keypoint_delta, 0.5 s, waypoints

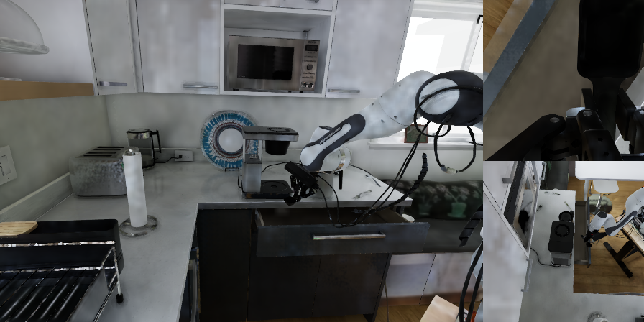R 264 460 951, -19 95 24, -61 -30 73, 19. Camera 716, 1 30 95, 100 -3 0

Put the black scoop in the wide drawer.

R500633540484493520507503492
